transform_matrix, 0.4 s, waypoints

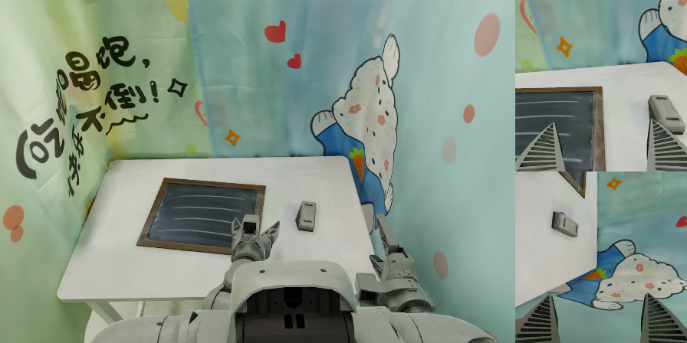R 338 -269 211, 93 -2 -37, 37 1 93, 119. L 452 43 115, 85 -10 -52, -11 -99 1, 119. Camera -117 32 960, 68 1 -73, -1 -100 -1
right matrix: 0.017 0.366 0.930 0.338 1.000 0.015 -0.024 -0.269 -0.023 0.930 -0.366 0.211; gripper: 0.119
left matrix: 0.519 -0.114 0.847 0.452 -0.054 -0.993 -0.100 0.043 0.853 0.007 -0.522 0.115; gripper: 0.119

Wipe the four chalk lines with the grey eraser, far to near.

left matrix: 0.604 -0.167 0.779 0.526 -0.096 -0.986 -0.136 -0.089 0.791 0.007 -0.612 0.077
